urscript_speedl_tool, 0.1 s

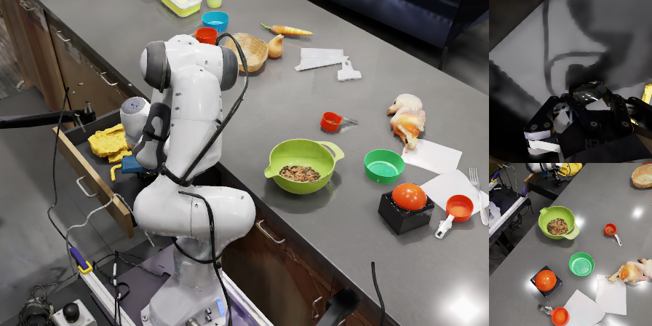R -320 1254 1308, -2 98 20, -100 0 -8, 57. Camera 1138, 0 68 74, 100 0 0

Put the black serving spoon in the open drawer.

speedl(in_tool([-0.006, -0.007, -0.028, 0.00, 0.00, 0.00]), a=5)
rq_move(0)
